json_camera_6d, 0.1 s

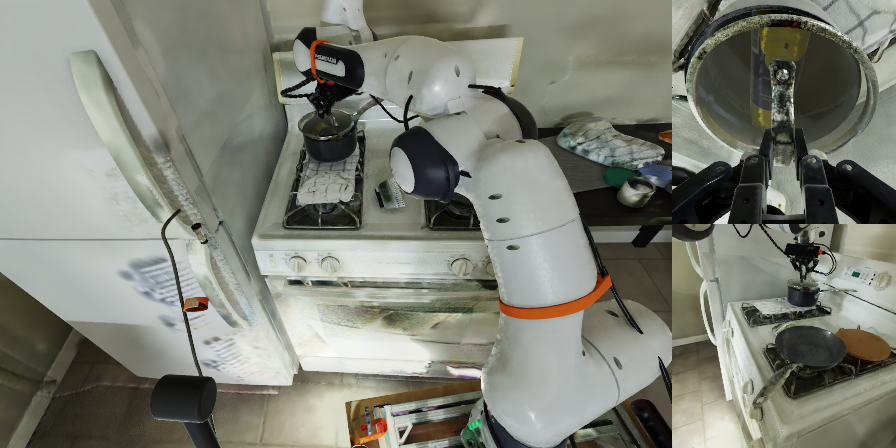R -35 -330 1034, -16 47 87, -74 52 -42, 16. Camera 700, -9 -68 -72
{"arm": {"position": [-0.035, -0.330, 1.034], "rotation": [0.650, 0.713, -0.264, -0.743, 0.523, -0.419], "gripper": 0.016}}

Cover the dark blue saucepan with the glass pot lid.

{"arm": {"position": [-0.028, -0.338, 1.031], "rotation": [0.627, 0.729, -0.275, -0.765, 0.510, -0.393], "gripper": 0.000}}
